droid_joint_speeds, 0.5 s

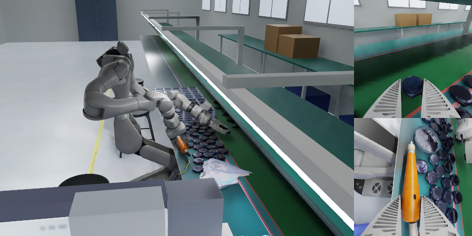R joints -152 -61 48 -148 -5 -22 58, 310 -248 62, 33 33 -88, 93 5 37, 46. L joints 73 28 38 -116 -39 42 21, 606 -44 57, 77 -44 -46, -49 -87 0, 51. Camera 63 -1819 806, 13 93 -34, 99 -14 0

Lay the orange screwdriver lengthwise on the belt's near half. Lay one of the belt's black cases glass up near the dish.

[0.00, 0.00, 0.00, 0.00, 0.00, 0.00, 0.01, 0.99, 0.00, 0.00, 0.00, -0.01, 0.00, 0.01, 0.00, 0.91]
